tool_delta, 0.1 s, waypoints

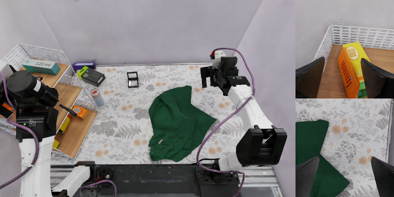R 319 675 550, 1 63 78, 98 -14 10, 92. L -468 403 279, -99 -3 15, 15 0 99, 69. Camera 903, -2 84 55, 100 3 0

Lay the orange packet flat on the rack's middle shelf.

R500500500 L489507499499500500495
